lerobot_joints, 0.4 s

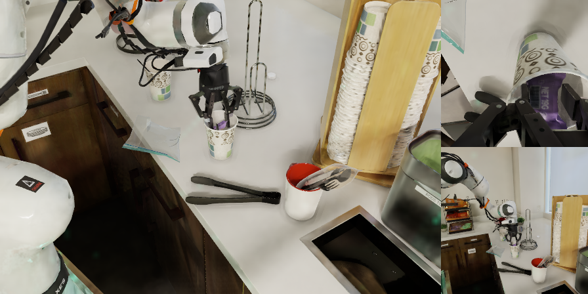R joints 23 25 -12 -112 -10 125 137, 560 67 100, -15 -26 -95, 88 -48 -1, 41. Camera -74 -494 768, 56 50 -66, 66 -75 0
{"j1.pos": 22.9, "j2.pos": 24.7, "j3.pos": -12.0, "j4.pos": -112.3, "j5.pos": -10.5, "j6.pos": 125.0, "j7.pos": 137.0, "grip.pos": 46}

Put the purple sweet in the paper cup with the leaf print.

{"j1.pos": 22.6, "j2.pos": 24.8, "j3.pos": -12.0, "j4.pos": -113.0, "j5.pos": -10.3, "j6.pos": 127.1, "j7.pos": 136.9, "grip.pos": 1}
